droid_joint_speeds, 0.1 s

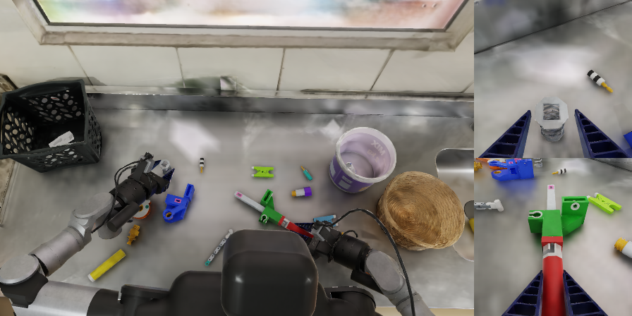R joints 23 -61 5 -127 72 -34 17, 273 -162 28, 45 78 -43, 86 -51 0, 24. L joints -16 84 -39 -111 3 4 21, 464 266 49, 76 -45 -46, -51 -86 0, 55. Camera 7 32 1181, 40 0 -92, 3 -100 1

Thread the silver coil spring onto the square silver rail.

[0.00, 0.00, 0.00, 0.00, 0.00, 0.00, 0.00, 1.00, -0.07, 0.03, -0.08, 0.03, 0.01, -0.07, 0.00, 0.87]
